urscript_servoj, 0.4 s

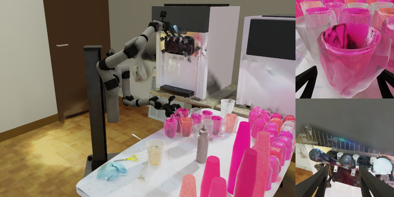R joints -114 33 -51 -82 115 29 -7, 476 144 658, 50 86 -4, 86 -51 -2, 45. L joints 3 -5 -48 -106 -7 28 -7, 508 -251 72, 61 -78 -16, -79 -61 -1, 85. Torso joints 427. Base. Camera 66 -1941 824, 12 93 -34, 99 -12 0
servoj([-1.9907, 0.5691, -0.8843, -1.4276, 2.0074, 0.5009, -0.1154]) # right
rq_move(128) # right
servoj([0.0493, -0.0952, -0.8313, -1.8419, -0.1241, 0.4959, -0.1259]) # left
rq_move(13) # left
set_torso([0.427])
set_base([0.000, 0.000, 0.0000])

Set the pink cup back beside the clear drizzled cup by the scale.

rq_move(126) # right
servoj([0.0741, 0.0220, -0.8415, -2.0387, -0.0978, 0.5774, -0.1164]) # left
rq_move(10) # left
